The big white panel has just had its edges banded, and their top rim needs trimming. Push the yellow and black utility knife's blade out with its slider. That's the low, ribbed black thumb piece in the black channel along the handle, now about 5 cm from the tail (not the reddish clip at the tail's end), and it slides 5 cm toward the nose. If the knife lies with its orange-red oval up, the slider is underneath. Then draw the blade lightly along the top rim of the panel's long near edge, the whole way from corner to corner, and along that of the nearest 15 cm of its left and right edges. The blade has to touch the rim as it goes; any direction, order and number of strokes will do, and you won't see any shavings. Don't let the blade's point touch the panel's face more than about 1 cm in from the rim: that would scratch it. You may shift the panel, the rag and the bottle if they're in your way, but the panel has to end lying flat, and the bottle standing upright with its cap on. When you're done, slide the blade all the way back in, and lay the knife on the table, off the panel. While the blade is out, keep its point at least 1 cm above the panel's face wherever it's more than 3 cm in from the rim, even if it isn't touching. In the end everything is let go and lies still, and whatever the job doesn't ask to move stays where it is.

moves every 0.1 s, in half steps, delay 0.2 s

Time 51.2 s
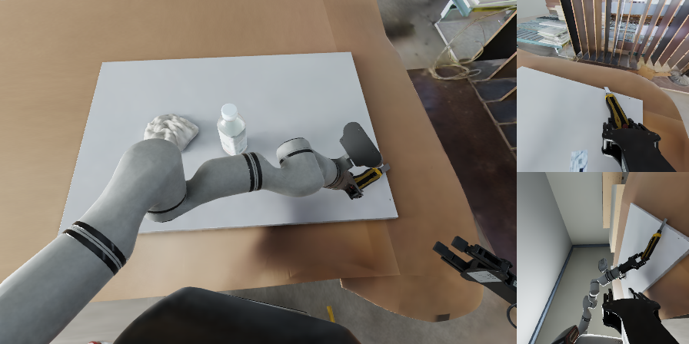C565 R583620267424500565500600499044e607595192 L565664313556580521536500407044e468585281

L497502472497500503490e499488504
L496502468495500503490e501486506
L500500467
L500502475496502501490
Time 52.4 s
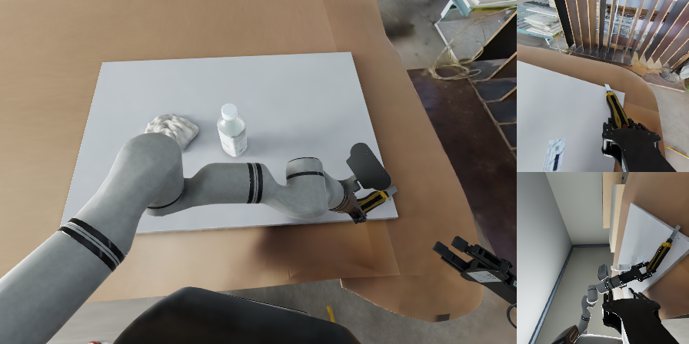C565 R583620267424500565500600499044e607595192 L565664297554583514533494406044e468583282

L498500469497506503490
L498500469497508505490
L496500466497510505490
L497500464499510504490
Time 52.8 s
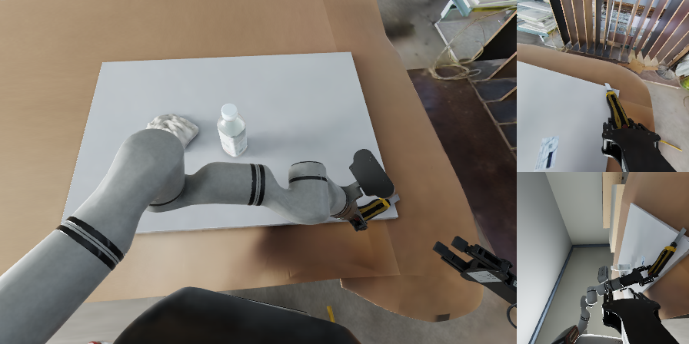C565 R583620267424500565500600499044e607595192 L564664292552585510530493405044e469581282

L498500469499508504490
L497500472497512505490
L494500468498518507490
L493500481498522509490
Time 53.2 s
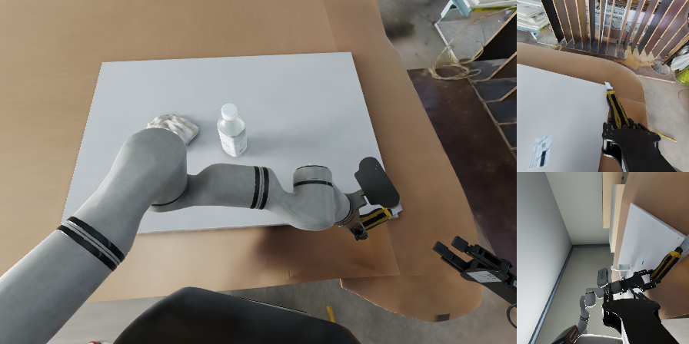C565 R583620267424500565500600499044e607595192 L564664286550586506525493403043e470580282

L492500492498524509490
L492498508502524510490
L491500515509528510490e522482490
L494500508506518507490
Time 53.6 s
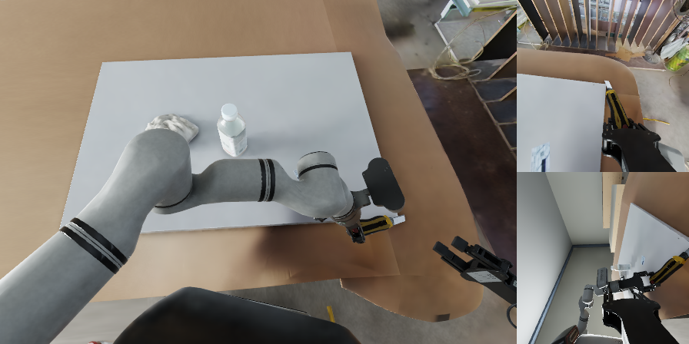C565 R583620267424500565500600499044e607595192 L562663285546589499510494401043e472579281

L494500510507518504490
L494498518514526505490
L496498524518528506490
L497498521518530506490
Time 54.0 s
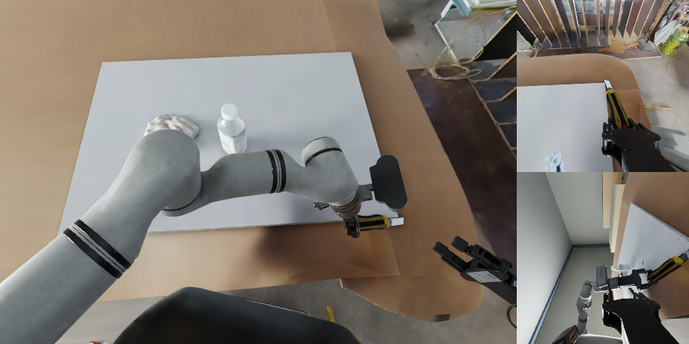C565 R583620267424500565500600499044e607595192 L561663288541591498494501400043e475576279

L498498523517530504490
L499498521517528504490
L502498522517528504490
L502498522517528502490
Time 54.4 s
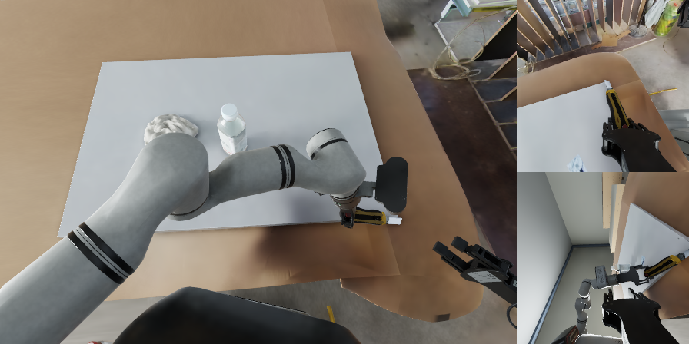C565 R583620267424500565500600499044e607595192 L560663294538592502474513404043e478575278

L500500515511518501490
L500500515510516499490
L501500518513520501490
L501500518513520501490
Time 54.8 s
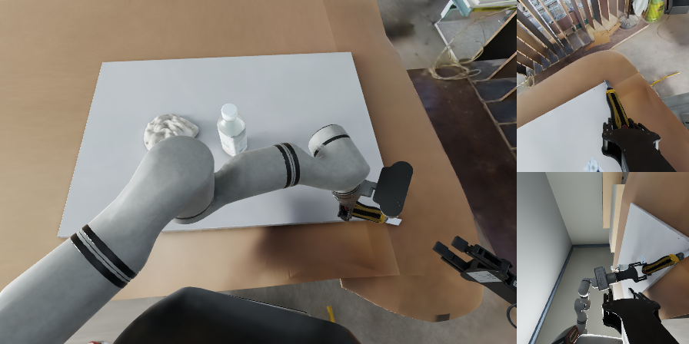C565 R583620267424500565500600499044e607595192 L560662298537593506459522412043e480575277

L502500516512516499490
L502500516512516499490
L501500518510516499490
L500500516508514500490
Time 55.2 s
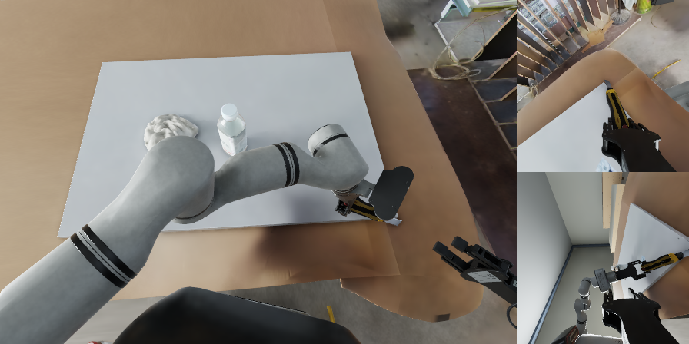C565 R583620267424500565500600499044e607595192 L561662300538592508448529420043e479575277

L500500515508512500490
L502500514508510500490
L502500514508510500490
L501500512508510498490e497492505
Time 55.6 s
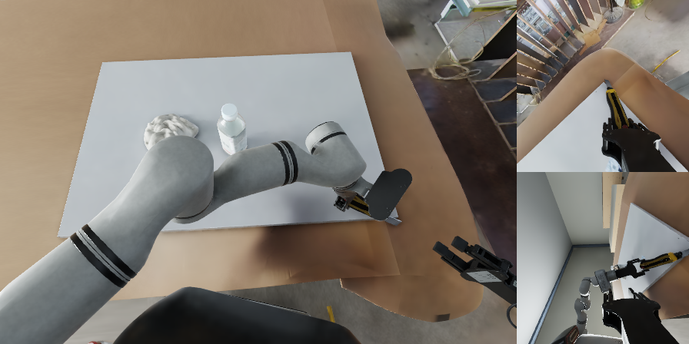C565 R583620267424500565500600499044e607595192 L561662303540591510441534427043e479575277

L501500512508510498490e495492505
L501498512506510500490
L500498508504506501490
L501500506504504499490
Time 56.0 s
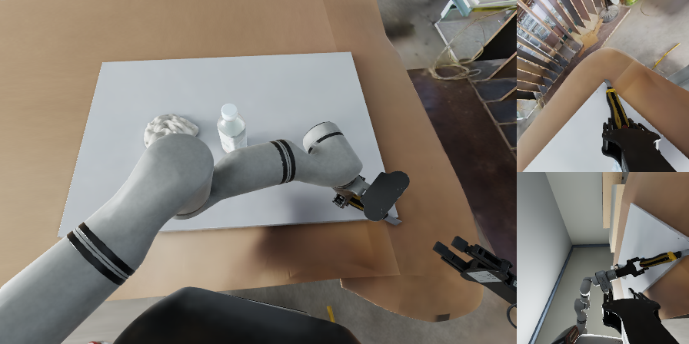C565 R583620267424500565500600499044e607595192 L561662305541591512436537432043e479574277

L501500506504506499490
L500502506504508499490
L500502508504508499490
L500500508504508499490
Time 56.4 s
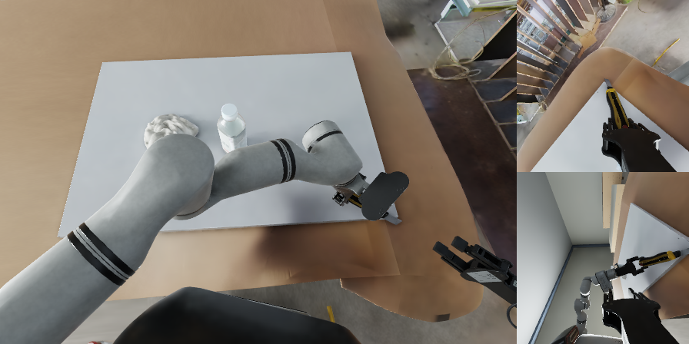C565 R583620267424500565500600499044e607595192 L562661306542590512434539436043e479574277

L501500506504506501490
L501502506506506500490
L502500508506508499490
L500500508504508499490
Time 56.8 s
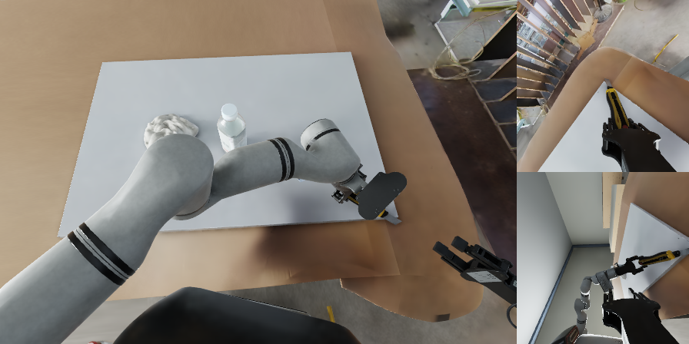C565 R583620267424500565500600499044e607595192 L562661307542590513431541440043e479574278

L499500504
hold
hold
hold
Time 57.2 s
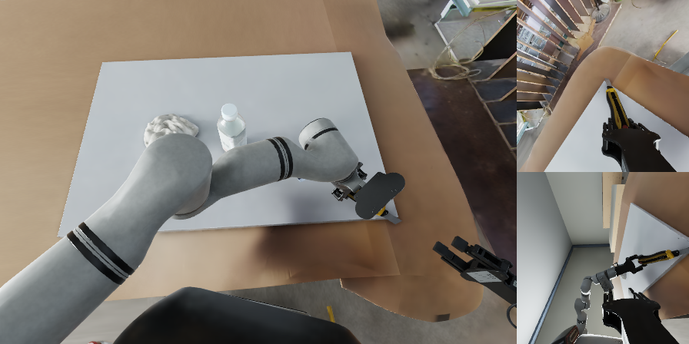C565 R583620267424500565500600499044e607595192 L562661309543589514430543443043e478574278

hold
L500502500502498500490
L500502502503494497490
L491500504502496501490
L482498511
L473500509498498507490
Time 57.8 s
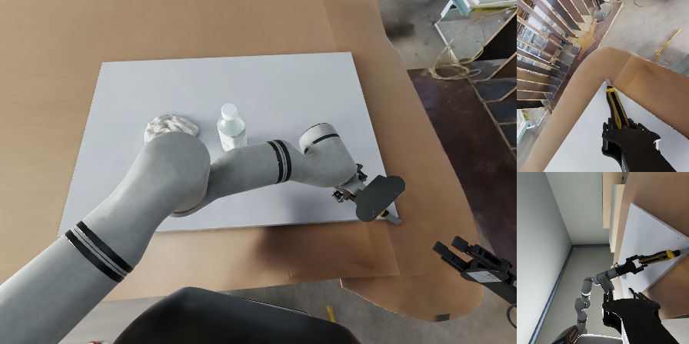C565 R583620267424500565500600499044e607595192 L562662308544589515431544443043e477574279

L468502506496498507490
L468500504495498505490
L480500503
L480502503497498503490
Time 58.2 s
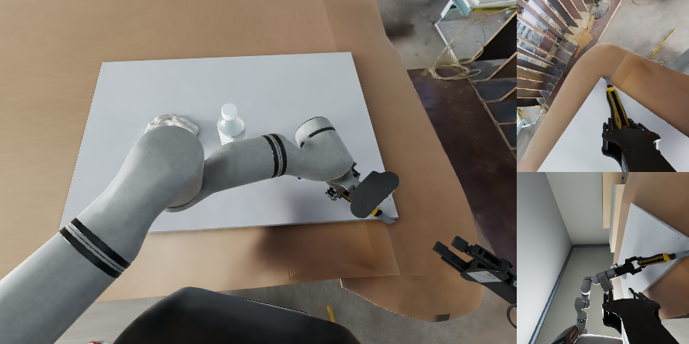C565 R583620267424500565500600499044e607595192 L557661309540591514429540442043e476573280

L474502503495498503490
L468502506495500505490
L468502506495500505490
L476502504
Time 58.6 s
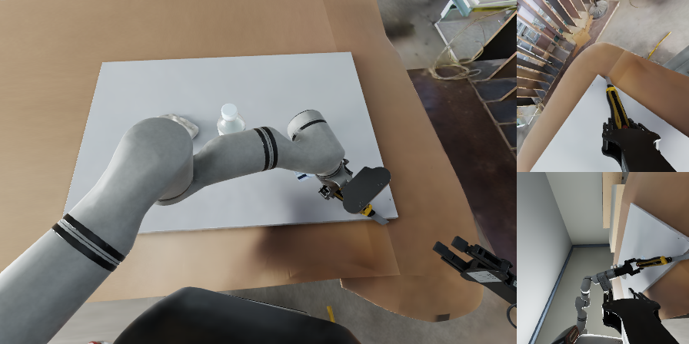C565 R583620267424500565500600499044e607595192 L553662310538592511429537440044e473573282

L475502506495500503490
L473502507493502504490
L471502507493500504490
L468502506495500503490
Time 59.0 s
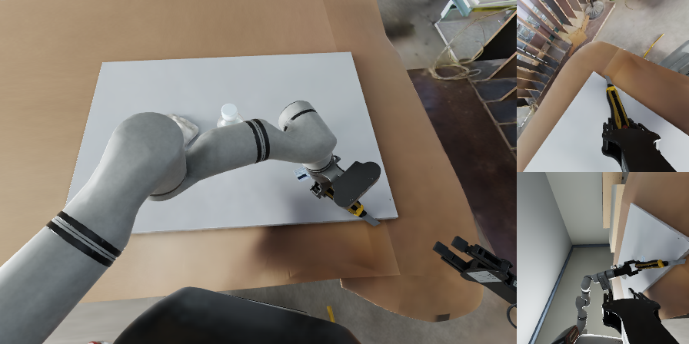C565 R583620267424500565500600499044e607595192 L548662310535593508427533440044e471573283

L477502506
L477502506497500505490
L472500505497502505490
L470500505497502505490
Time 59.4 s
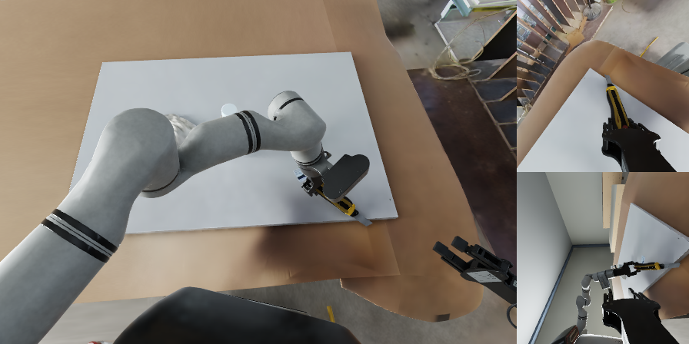C565 R583620267424500565500600499044e607595192 L542662312534594504426529439044e468573285

L468500506499502504490
L478500503
L476500504499502504490
L472500505
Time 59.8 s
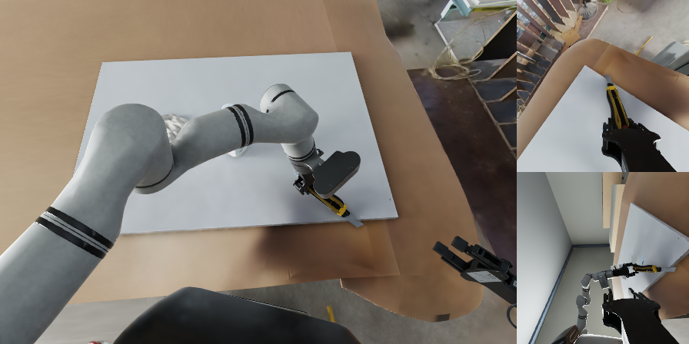C565 R583620267424500565500600499044e607595192 L537662312531595502424526441044e466572286

L468500506499502504490
L467500506500502506490
L476500504
L476500504499502504490
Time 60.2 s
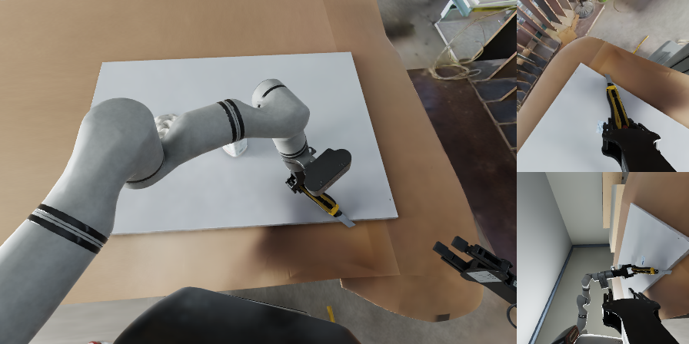C565 R583620267424500565500600499044e607595192 L532662313529596501422524442044e463572287

L470502503499504504490
L467500506500502506490
L467500506501502506490
L476500504
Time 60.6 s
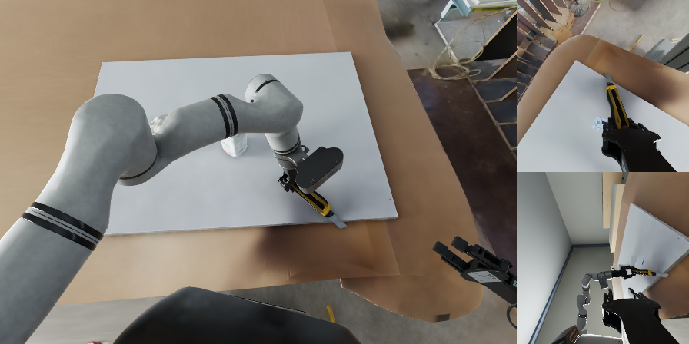C565 R583620267424500565500600499044e607595192 L527662314526597500420521443044e461571288

L474502504501502504490
L470500505500502506490
L467500506500504506490
L467500506501504506490
